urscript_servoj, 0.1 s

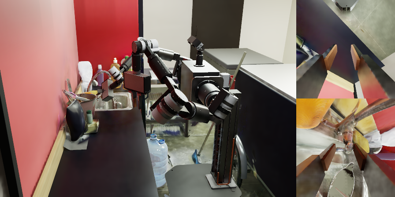R joints 16 99 -27 -61 66 91 51, 680 -278 49, 61 -55 -58, 4 -71 70, 35. L joints -32 53 -13 -90 -120 120 73, 430 445 251, -1 0 -100, -67 74 1, 28. Camera 512 1775 774, -9 -93 -34, -99 10 0
servoj([0.2714, 1.7205, -0.4682, -1.0596, 1.1597, 1.5915, 0.8926]) # right
rq_move(136) # right
servoj([-0.5524, 0.9321, -0.2349, -1.5743, -2.0861, 2.0989, 1.2764]) # left
rq_move(158) # left

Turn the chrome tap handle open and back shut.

servoj([0.2410, 1.7390, -0.4571, -1.0391, 1.1397, 1.5968, 0.8979]) # right
